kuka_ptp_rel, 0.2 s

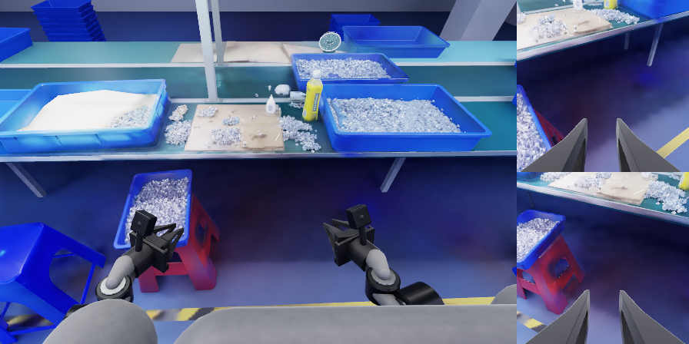R joints 43 41 -1 -140 14 12 -6, 421 -131 138, 86 39 -33, 42 -91 0, 23. L joints 49 36 27 -131 24 4 -37, 410 256 141, 83 -47 -29, -50 -87 0, 23. Torso joints 706. Base. Camera 65 60 690, 70 -1 -71, -1 -100 1

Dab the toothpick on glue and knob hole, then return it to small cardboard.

R: GRIP(24.0)
L: GRIP(24.0)
SET_base({forward 10.0, left 0.0, turn_left 0.00})
